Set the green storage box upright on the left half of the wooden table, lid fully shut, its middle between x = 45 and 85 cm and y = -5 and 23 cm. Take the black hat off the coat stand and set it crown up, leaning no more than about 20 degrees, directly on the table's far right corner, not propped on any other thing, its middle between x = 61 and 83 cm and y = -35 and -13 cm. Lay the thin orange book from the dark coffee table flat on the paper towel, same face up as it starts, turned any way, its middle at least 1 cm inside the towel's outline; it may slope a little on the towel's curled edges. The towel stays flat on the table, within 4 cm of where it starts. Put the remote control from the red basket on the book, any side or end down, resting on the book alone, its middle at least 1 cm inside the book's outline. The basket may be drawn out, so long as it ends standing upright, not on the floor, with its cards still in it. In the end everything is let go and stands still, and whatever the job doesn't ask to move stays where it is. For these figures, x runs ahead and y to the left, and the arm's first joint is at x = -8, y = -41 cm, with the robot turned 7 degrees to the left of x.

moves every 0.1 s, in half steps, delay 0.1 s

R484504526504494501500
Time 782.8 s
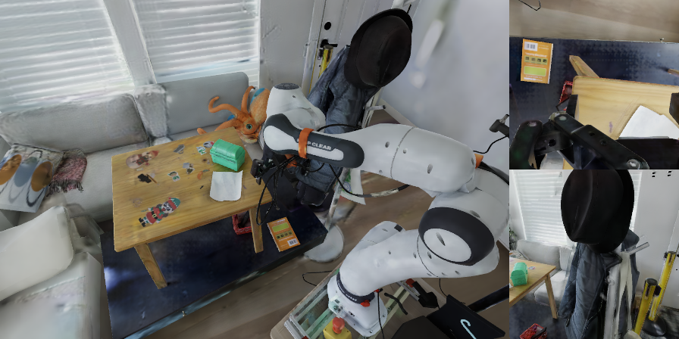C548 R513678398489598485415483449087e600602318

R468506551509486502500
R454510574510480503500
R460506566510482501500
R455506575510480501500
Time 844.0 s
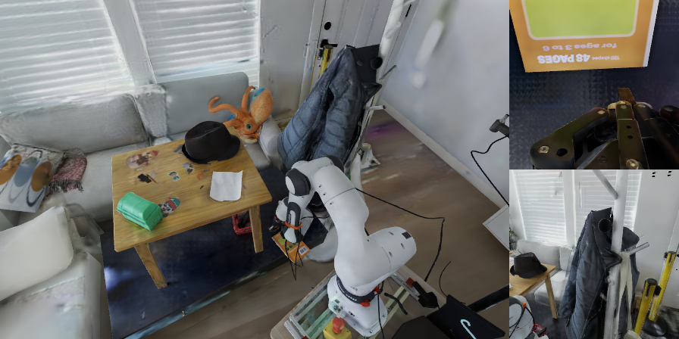C548 R529840440483598512419493441000e556679406

hold
hold
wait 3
R526472478488496495514
R554440454478490489505
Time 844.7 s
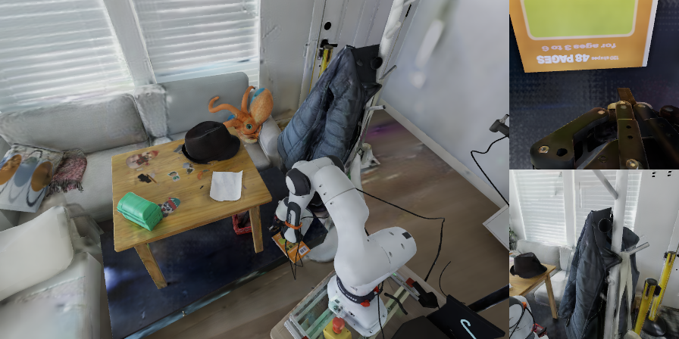C548 R529840439483598511419492441002e557678407

R577408437469488487508
R593382429465486486500
R602372421462486486511
R603370414461486488506
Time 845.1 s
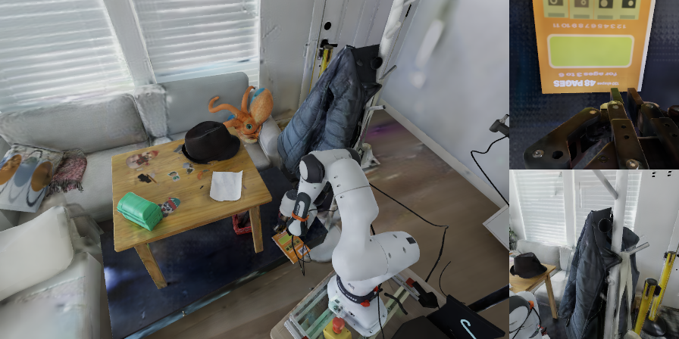C548 R539832432490599495422489438012e571667409

R597392419464490496512
R589416426468494504507
R584438434471500510505
R554462451479502509500
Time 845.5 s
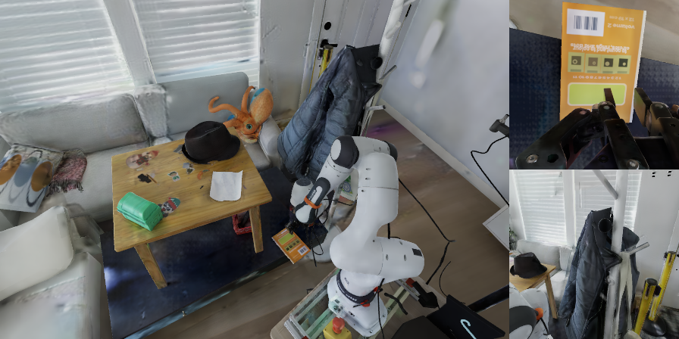C548 R554817423494597477426480436025e594652407

R553480461482510516506
R557492469481516523506
R549498476484518523505
R556512487484524531505
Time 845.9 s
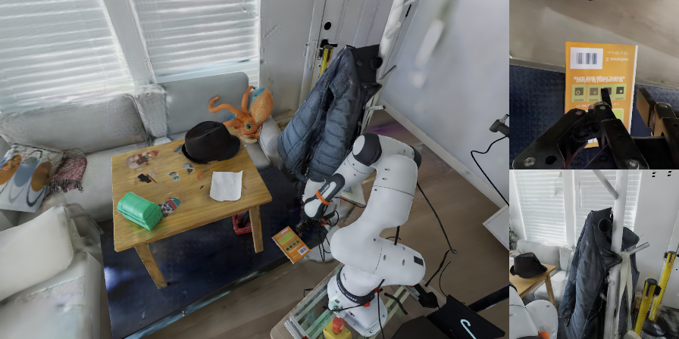C548 R565814417487594468426470440031e612650403

R555528491486530538505
R552544497487534544508
R550556508489538548500
R546564517490540549506
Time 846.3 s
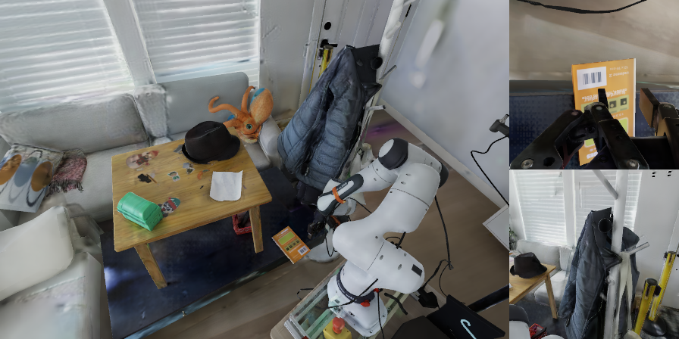C548 R577815414470588464425454452038e632656395

R540568523492540550500
R537572528492540550507
R535574532493540549500
R530584533491538548505
